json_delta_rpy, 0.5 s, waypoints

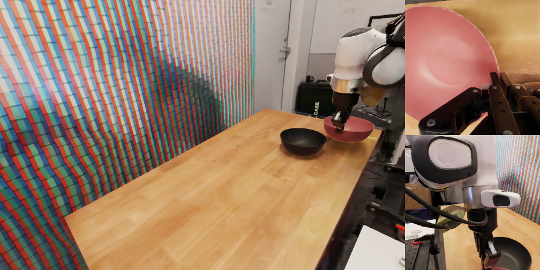R 391 -154 103, 1 -21 -98, 0 98 -21, 4. Camera 184 680 460, 70 -56 -43, -65 -75 -8

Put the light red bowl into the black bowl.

{"arm": {"position": {"x": 47.9, "y": 73.3, "z": 58.7}, "rotation": {"roll": 0.5, "pitch": 0.7, "yaw": 0.4}, "grip": 0.00}}
